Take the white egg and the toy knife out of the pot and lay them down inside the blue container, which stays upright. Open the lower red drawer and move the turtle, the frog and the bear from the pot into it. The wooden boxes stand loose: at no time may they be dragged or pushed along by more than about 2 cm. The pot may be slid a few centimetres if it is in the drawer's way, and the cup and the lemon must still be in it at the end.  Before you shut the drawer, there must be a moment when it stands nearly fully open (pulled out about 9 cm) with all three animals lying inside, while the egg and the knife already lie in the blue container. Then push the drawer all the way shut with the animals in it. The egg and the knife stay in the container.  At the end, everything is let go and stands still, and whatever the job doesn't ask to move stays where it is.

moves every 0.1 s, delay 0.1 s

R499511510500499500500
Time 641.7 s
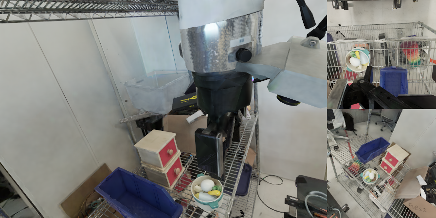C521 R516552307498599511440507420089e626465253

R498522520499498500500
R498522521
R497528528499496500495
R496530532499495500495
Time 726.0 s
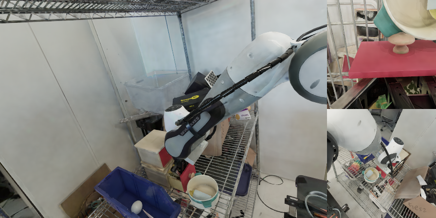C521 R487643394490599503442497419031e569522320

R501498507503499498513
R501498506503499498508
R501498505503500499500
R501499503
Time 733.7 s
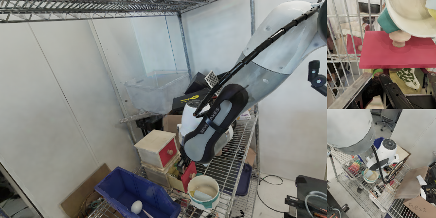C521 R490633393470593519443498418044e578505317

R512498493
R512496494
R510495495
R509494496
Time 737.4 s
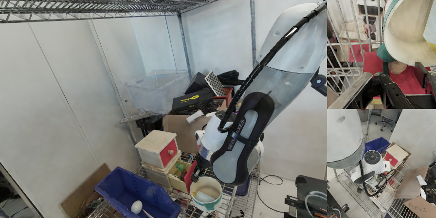C521 R500637385461588527441499419044e582502318

R456497535502499502500
R465497530
R467497529
R469497527
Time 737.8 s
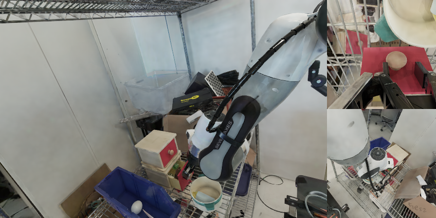C521 R492637391460588527442499418044e579507319

R470496526
R474496524
R476496522
R478496521
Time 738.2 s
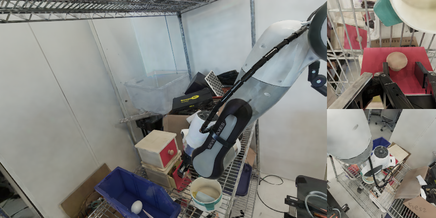C521 R487637394460588527443500418044e577510320

R479495520
R479495519
R479495519
R480495518
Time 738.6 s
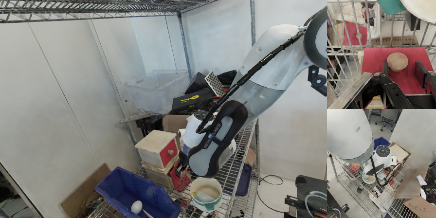C521 R484637396460588528443500418044e575513320

R482495517
R484495515
R487494514
R488494513
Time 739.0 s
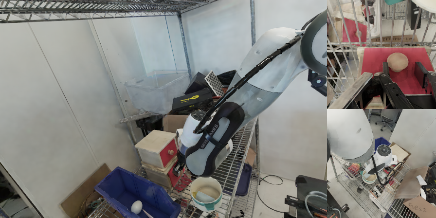C521 R482638398460587528443500418044e575514320

R489494512
R489494512
R490494510
R492496508
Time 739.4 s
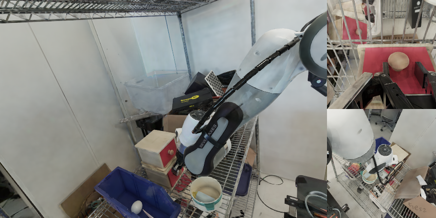C521 R481637399460587528443500418044e574515320

R495498504
R498499502
R499499501
hold
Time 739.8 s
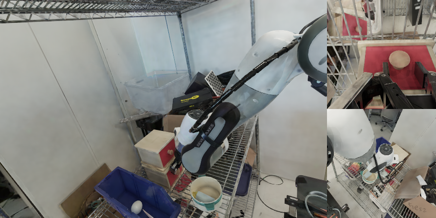C521 R480636400459587528442500419044e574516320

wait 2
R511493493
R521487486
R535474473500499499508
R548461461499499497508
R552447452496499494520
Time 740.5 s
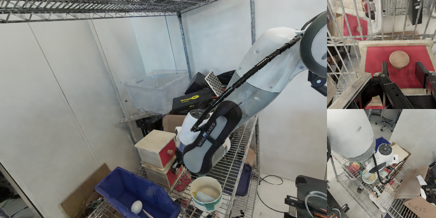C521 R482634399459587529442500419049e575513319

R543454457496499495514
R542449453495499493512
R543449449493499491517
R544444445492500490514
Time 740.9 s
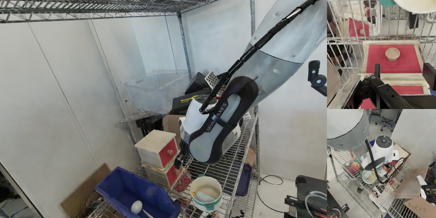C521 R490621392462588527442501418067e581498313

R537457453493500492520
R534462457494501493511
R532470460494501493508
R527482467495501495500
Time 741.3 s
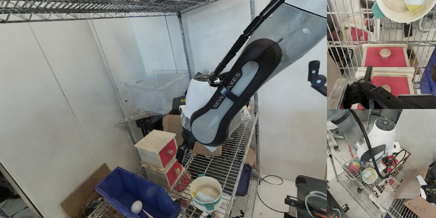C521 R496607383468592523443501418088e587485304

R522490474497501496500
R517497480498501497500
R515502483498501498500
R514503485498501498500
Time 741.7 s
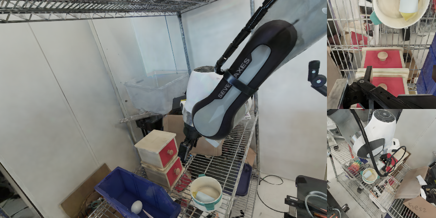C521 R499603379470593521443500418089e590481300

R513502486
R511500488
R508498492
R505497495
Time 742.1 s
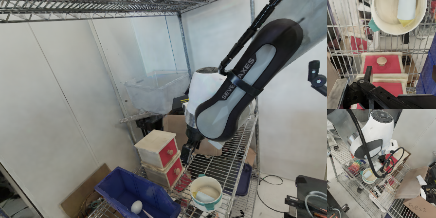C521 R501604376471594520442500418089e591480299

R503498498
R501500501
R500501503
R499502503
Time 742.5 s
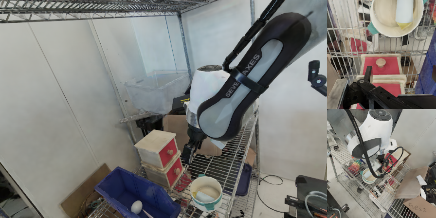C521 R502603375472594520442500418089e592479297

R499502503
R498502502
R498502502
R498502502
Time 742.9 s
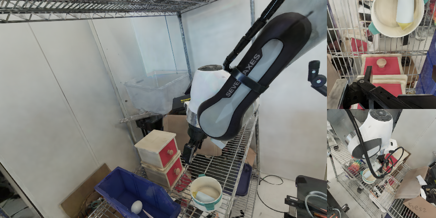C521 R503603375472594520442500418089e592479298

R498502502
R498502502
R498502502
R497501502
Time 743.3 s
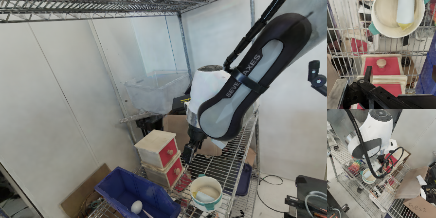C521 R503603375472594520442500418089e592479298

R497500502
R497500502
R498500502
hold
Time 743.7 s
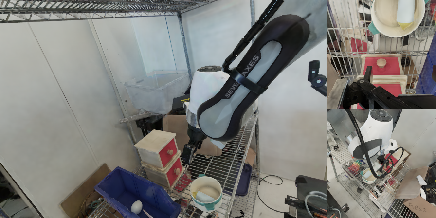C521 R502603376472594520442500418089e592480298

hold
hold
hold
hold
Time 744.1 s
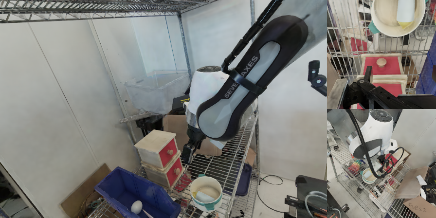C521 R502604376472594520442500418089e591480298

hold
hold
hold
hold
